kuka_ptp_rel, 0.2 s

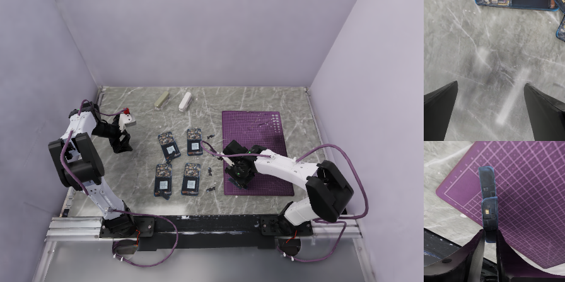R joints 45 83 49 -46 0 -1, 166 -140 51, 14 12 -98, 73 -69 2, 16. L joints 19 104 75 -59 43 84, 348 341 91, 27 -63 -73, -91 -41 1, 86. Camera -181 10 954, 52 -3 -85, -1 -100 3

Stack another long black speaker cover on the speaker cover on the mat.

R: PTP_REL {A1 0.09, A2 0.22, A3 -0.64, A4 1.08, A5 0.19, A6 0.23}
R: GRIP(0.0)
